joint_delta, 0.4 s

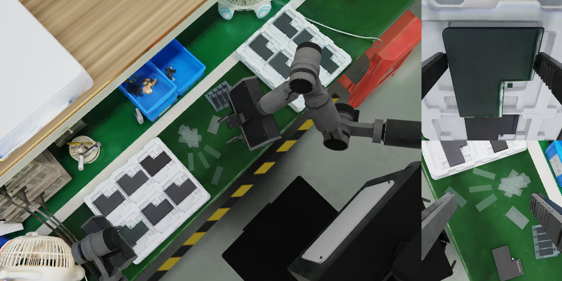R joints 153 -119 -91 -79 2 121 -43, 428 -4 263, 27 37 -89, 91 -39 11, 56. L joints -115 -73 107 -93 -32 109 -110, 441 411 34, 0 -15 -99, 100 -2 0, 65. Camera 268 208 1187, 18 -17 -97, -70 -72 0

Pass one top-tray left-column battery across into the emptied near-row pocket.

R500500500500500500500499 L506498503520503480510489
